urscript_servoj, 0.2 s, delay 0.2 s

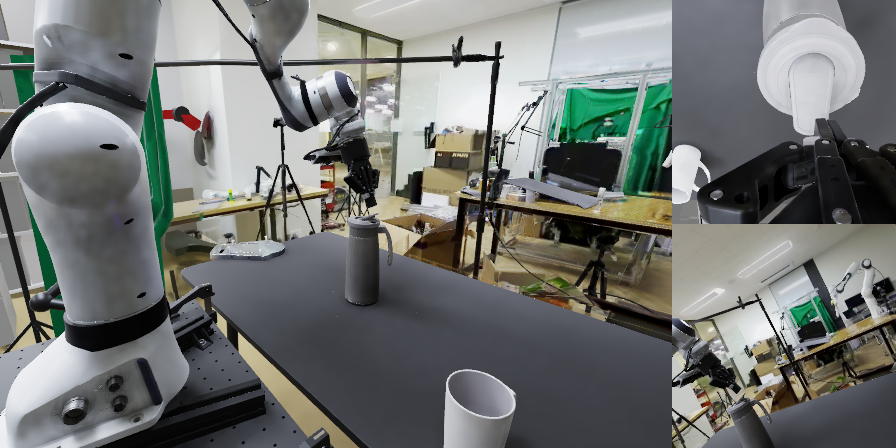R joints -5 15 22 -115 -33 121 118, 578 82 282, 6 -39 -92, 99 14 1, 0. Camera -21 -492 456, 62 74 -27, 77 -64 0
servoj([-0.0790, 0.2617, 0.3849, -2.0043, -0.5833, 2.1068, 2.0582])
rq_move(255)

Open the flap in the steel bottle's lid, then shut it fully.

servoj([-0.1082, 0.2295, 0.3818, -2.0452, -0.5519, 2.1375, 2.0006])
